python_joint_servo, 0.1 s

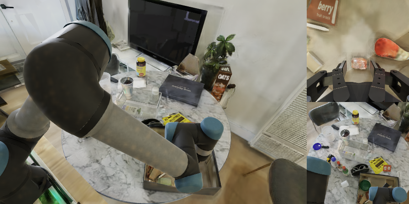R joints -234 -46 92 -136 -90 -139, 498 -459 43, -1 0 -100, 100 -8 -1, 46. Camera 122 -470 729, 60 41 -68, 60 -80 4
arm.servo_j([-4.081, -0.804, 1.609, -2.369, -1.579, -2.430])
arm.gripper.move(0.046)

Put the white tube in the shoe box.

arm.servo_j([-4.055, -0.919, 1.551, -2.169, -1.639, -2.477])
